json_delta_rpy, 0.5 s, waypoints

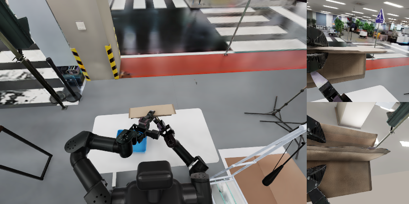R 554 -6 400, 41 57 71, -87 0 50, 49. L 506 -28 478, 82 -50 -27, -31 1 -95, 7. Camera -47 1 1298, 62 -3 -78, -5 -100 -1

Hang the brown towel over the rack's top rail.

{"right": {"position": {"x": -9.2, "y": 2.2, "z": -0.5}, "rotation": {"roll": -0.1, "pitch": 0.1, "yaw": 0.0}, "grip": 0.00}, "left": {"position": {"x": -0.1, "y": 0.0, "z": -0.1}, "rotation": {"roll": 0.0, "pitch": -0.1, "yaw": 0.0}, "grip": 0.00}}
